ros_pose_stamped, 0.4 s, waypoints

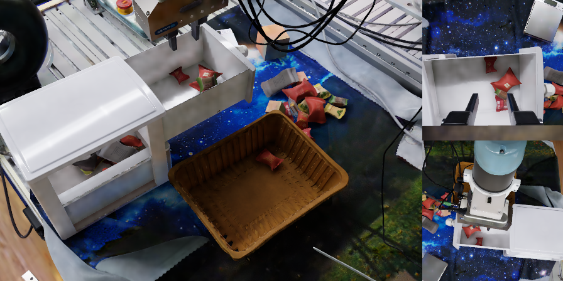R 609 49 232, 13 -9 -99, -16 -98 7, 38. Camera 123 411 724, 46 -40 -79, -65 -76 1
pose: {position: {x: 0.6089, y: 0.0486, z: 0.2323}, orientation: {x: 0.994, y: -0.077, z: 0.069, w: 0.040}}
gripper: {position: 0.0379}

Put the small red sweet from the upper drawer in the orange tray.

pose: {position: {x: 0.6403, y: 0.0425, z: 0.1644}, orientation: {x: 0.996, y: -0.049, z: 0.059, w: 0.050}}
gripper: {position: 0.0380}
